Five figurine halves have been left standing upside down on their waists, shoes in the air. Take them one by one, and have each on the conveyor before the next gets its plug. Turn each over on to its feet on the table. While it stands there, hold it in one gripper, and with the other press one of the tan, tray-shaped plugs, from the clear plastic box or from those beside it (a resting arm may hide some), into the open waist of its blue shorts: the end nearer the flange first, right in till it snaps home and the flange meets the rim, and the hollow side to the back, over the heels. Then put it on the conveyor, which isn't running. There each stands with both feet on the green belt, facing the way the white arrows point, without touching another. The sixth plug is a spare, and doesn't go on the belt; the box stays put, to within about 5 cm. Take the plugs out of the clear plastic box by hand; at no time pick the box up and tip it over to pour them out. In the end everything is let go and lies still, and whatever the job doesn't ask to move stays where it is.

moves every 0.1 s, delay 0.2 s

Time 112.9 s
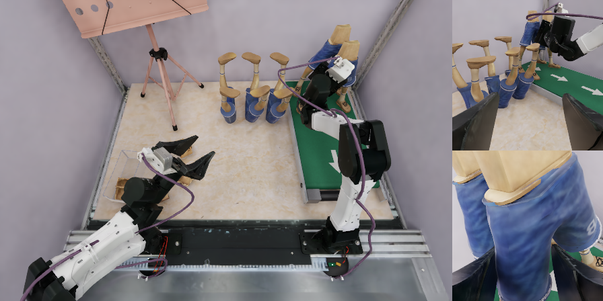C560 R594650421564489576575531442057 L478634334564461566571498430069

R511498496500504500523 L514491517506504502500
R513499494499506499500 L520492527507505504500
R504501493497499499500 L523496538506507506500
R497504493495492498500 L526495541508509507500
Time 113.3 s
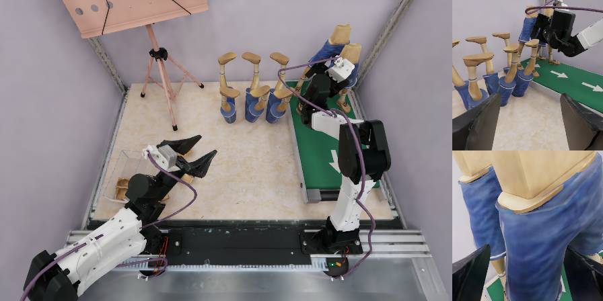C560 R593650421562488578576533444080 L480638337566465566570499429064

R488506483492482499500 L522503545506513510500
R480507471489473499500 L520511549505516513500
R480508461486470502500 L508516555503518517500
R482508457484471504500 L499520558502521519500
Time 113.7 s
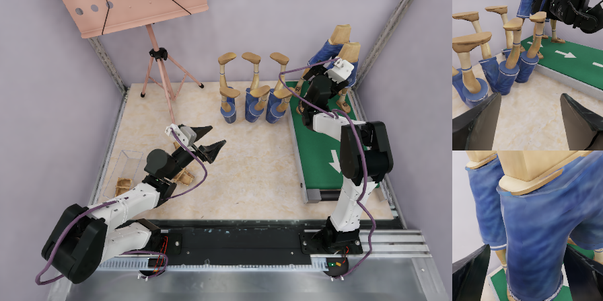C560 R590652422556490583580533450080 L487647352573477565567502426064

R490511458481475508500 L489516557503524517500
R496517458477479509500 L485516555503527516500
R501522456473482510500 L486517549504528512500
R502525453470484510500 L488516544505529510500
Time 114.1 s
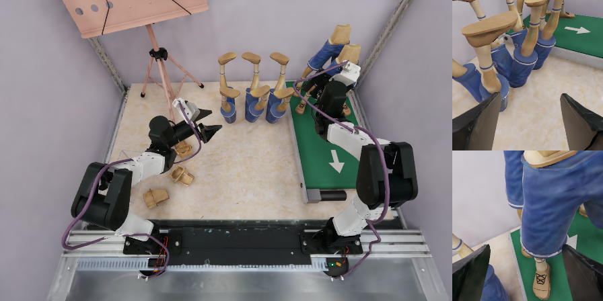C560 R582652412527503596591533474080 L484655374583492556556509418064

R495523449469483511500 L492511532506523506500
R489515448470482511500 L495505523506517504500
R484507444471481513500 L500499508505511502500
R481503440472480515500 L503494502504508501500
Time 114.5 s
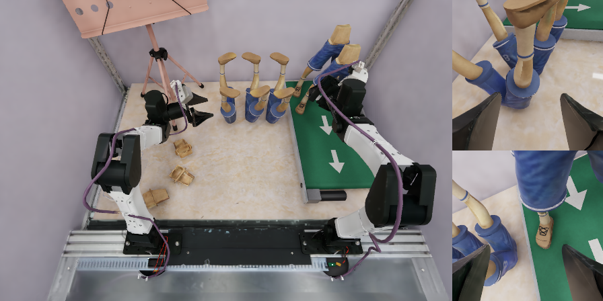C560 R580657399501533594589542484080 L477663394594499535535516408064

R478502435470480518500 L503492500503505501500
R475502431469480520500 L503493502503503501500
R471500427468480523500 L502494503502502501500
R468498424467480525500 L502494503
